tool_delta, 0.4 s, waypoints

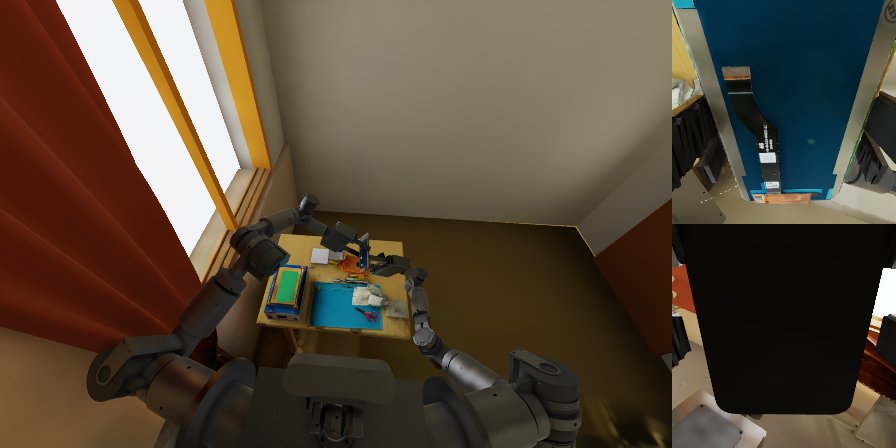R 133 953 618, -91 -41 -5, -41 88 23, 95. L 122 938 660, 86 47 -21, 42 -88 -22, 76. Camera 1277, 1 76 65, 100 -1 0

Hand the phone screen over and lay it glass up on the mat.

R500500500500500499461 L500500500500500500489
